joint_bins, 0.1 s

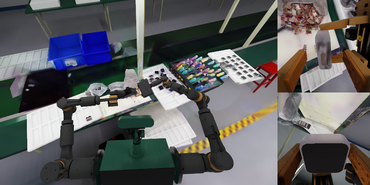R joints 31 88 122 39 32 67 40, 569 1 137, -14 87 -47, -84 -36 -41, 47. L joints -44 82 4 -93 -71 59 -103, 548 25 161, 52 -43 -74, 0 -86 50, 40. Camera -97 -4 1001, 62 -2 -79, -4 -100 0

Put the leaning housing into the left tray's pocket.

129 128 128 129 128 128 128 125 128 128 127 129 127 128 127 11
